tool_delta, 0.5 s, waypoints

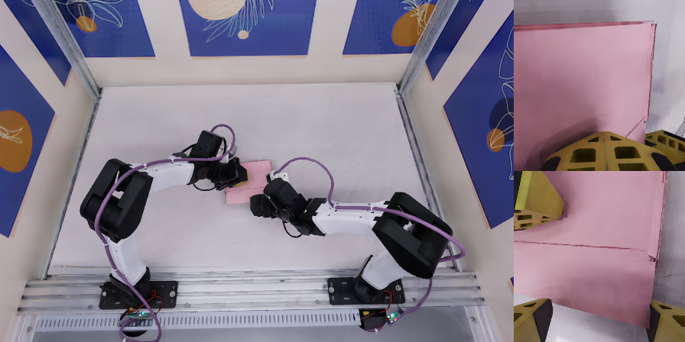R 22 908 437, -40 72 57, 91 31 26, 65. L -38 901 504, 71 69 16, 70 -72 2, 0. Camera 955, 0 86 51, 100 0 0

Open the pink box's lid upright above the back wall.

R501507490502489500499 L491491503505497498500
